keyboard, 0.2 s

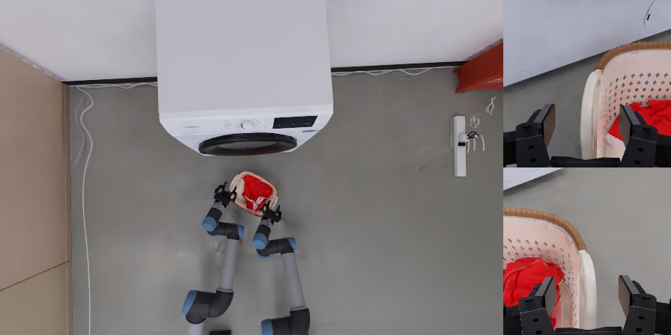R 142 1471 -130, 34 71 62, 88 0 -48, 51. L -124 1468 -13, 36 57 74, 90 0 -44, 51. Camera 1649, 0 100 7, 100 0 0

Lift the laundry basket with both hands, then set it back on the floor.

R> x1 L> f1
